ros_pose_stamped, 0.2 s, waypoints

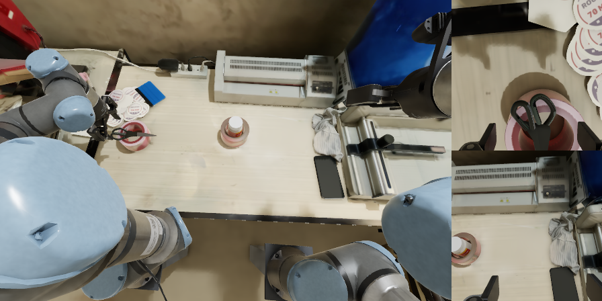R 372 -310 416, 48 1 -88, 0 -100 -2, 88. L 428 402 107, 0 0 -100, 100 -5 0, 83. Camera 101 -28 766, 38 2 -92, 7 -100 1
right_pose: {position: {x: 0.3717, y: -0.3101, z: 0.4161}, orientation: {x: -0.969, y: 0.003, z: -0.246, w: 0.007}}
right_gripper: {position: 0.0876}
left_pose: {position: {x: 0.4282, y: 0.4024, z: 0.1068}, orientation: {x: -0.724, y: -0.690, z: -0.001, w: 0.000}}
left_gripper: {position: 0.0827}

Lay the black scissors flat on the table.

left_pose: {position: {x: 0.4268, y: 0.4073, z: 0.0922}, orientation: {x: -0.724, y: -0.690, z: 0.000, w: 0.002}}
left_gripper: {position: 0.0831}
